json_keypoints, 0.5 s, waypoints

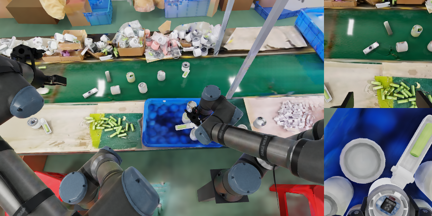R 333 -245 58, 0 0 -100, 81 58 0, 56. L 370 413 426, 48 1 -88, 2 -100 0, 87. Camera -98 -22 975, 51 -1 -86, -5 -100 -2
{"right": {"points": [333.2, -245.2, 178.1, 302.6, -267.0, 57.9, 364.4, -222.9, 58.2]}, "left": {"points": [311.8, 411.3, 531.5, 370.6, 358.9, 426.3, 368.8, 466.3, 426.6]}}

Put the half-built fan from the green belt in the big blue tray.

{"right": {"points": [333.3, -245.7, 171.3, 309.6, -262.7, 51.3, 357.3, -228.6, 51.4]}, "left": {"points": [311.8, 411.3, 531.5, 370.6, 358.8, 426.3, 368.8, 466.4, 426.6]}}
